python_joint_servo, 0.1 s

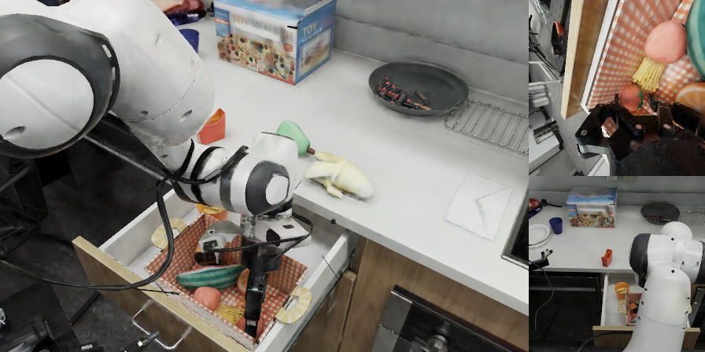R joints 3 37 1 -115 -23 120 65, 463 -42 76, -43 -36 -83, 56 62 -56, 63. Camera 222 -388 811, 46 59 -66, 79 -61 0
arm.servo_j([0.050, 0.646, 0.012, -2.006, -0.409, 2.101, 1.138])
arm.gripper.move(0.063)

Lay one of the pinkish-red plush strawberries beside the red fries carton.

arm.servo_j([0.049, 0.650, 0.010, -2.010, -0.412, 2.108, 1.142])
arm.gripper.move(0.059)
